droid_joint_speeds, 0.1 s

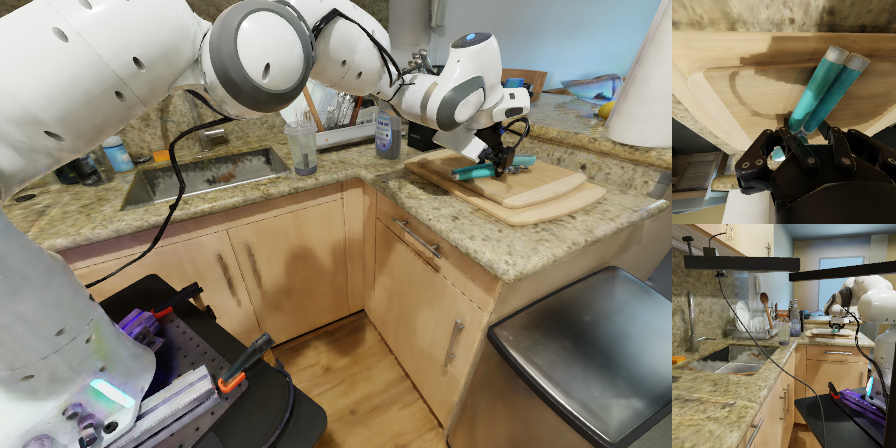R joints -15 66 -12 -50 16 146 2, 847 -343 208, 46 -19 -86, 50 86 8, 56. Camera 49 -433 513, 66 52 -55, 59 -81 -6

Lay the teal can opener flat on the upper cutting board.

[-0.01, -0.01, 0.01, -0.02, 0.01, 0.00, -0.01, 0.18]
